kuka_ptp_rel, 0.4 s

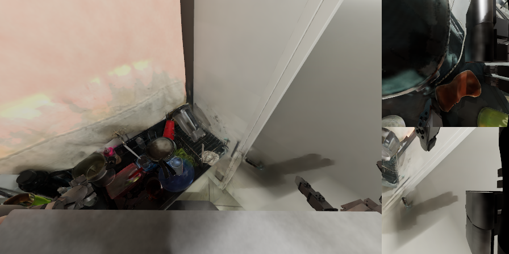R joints 77 -80 26 64 -108 -144 -20, 184 -449 448, 93 0 -37, 0 100 2, 162, tips -101 4 163, -213 -171 119, -193 -198 119, -52 -80 42, -35 -101 42. L joints -99 -74 -108 25 70 -72 60, 100 713 31, -11 -22 -97, -88 47 0, 139, tips -108 18 158, -183 168 132, -160 190 134, -46 83 41, -29 103 40. Torso joints 135. Base. Camera 36 1 908, 66 1 -76, 1 -100 -1

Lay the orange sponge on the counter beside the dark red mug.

R: PTP_REL {A1 0.00, A2 0.40, A3 -0.13, A4 1.14, A5 -0.82, A6 0.19, A7 -1.16}
L: PTP_REL {A1 0.00, A2 0.09, A3 -0.26, A4 -0.03, A5 0.04, A6 0.20, A7 -0.05}
L: GRIP(137.4)
L: SET_thumb({thumb_x 1.5, thumb_y 1.0, thumb_z -0.2})
L: SET_middle({middle_x 0.5, middle_y -1.0, middle_z -2.6})
SET_torso({t1 -3.9})
